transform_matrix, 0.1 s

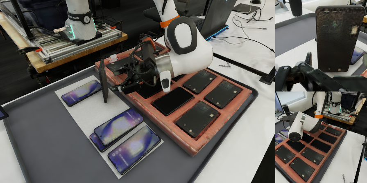R 498 -211 95, -69 -65 -32, -69 73 -1, 88. Camera 858 -480 466, -47 54 -69, 74 67 2
matrix: -0.237 -0.689 -0.685 0.498 -0.216 0.725 -0.654 -0.211 0.947 -0.007 -0.320 0.095; gripper: 0.088

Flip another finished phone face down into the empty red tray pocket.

matrix: -0.247 -0.692 -0.678 0.485 -0.232 0.721 -0.652 -0.220 0.941 -0.004 -0.339 0.086
